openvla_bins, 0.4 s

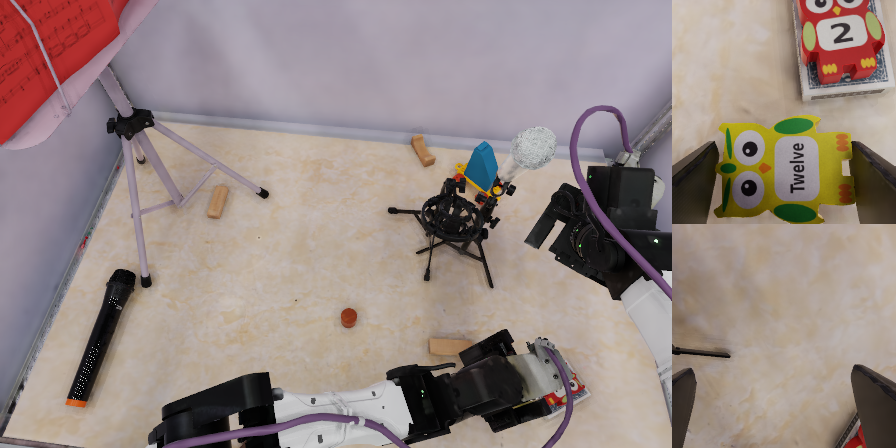R 368 43 680, 37 -9 93, 82 50 -28, 85. L 278 249 694, 82 -2 57, 34 83 -45, 70. Camera 797, 0 -49 -87

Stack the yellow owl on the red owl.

128 128 128 128 128 128 255 136 132 126 128 132 135 163
